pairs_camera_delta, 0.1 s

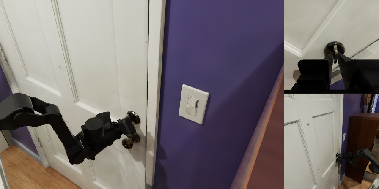R -48 101 916, 64 -42 65, 59 -28 -76, 10. Camera 578, 0 -78 -62

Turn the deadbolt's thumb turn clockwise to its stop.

position x=+1 y=+0 z=-2 rotation rx=+0.4 ry=+0.3 rz=+0.1 grip=-8
